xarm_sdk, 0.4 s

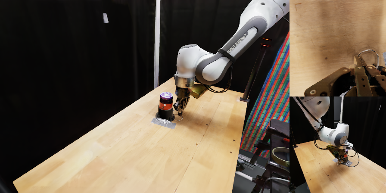R 596 73 30, -2 1 -100, 6 100 1, 1. Camera 350 671 473, 56 -68 -48, -77 -63 0
arm.set_servo_cartesian([595.8, 72.7, 30.4, 179.6, -1.2, 176.7])
arm.set_gripper_position(9)

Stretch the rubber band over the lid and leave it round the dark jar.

arm.set_servo_cartesian([580.9, 73.6, 55.0, 179.7, -1.2, 176.6])
arm.set_gripper_position(0)
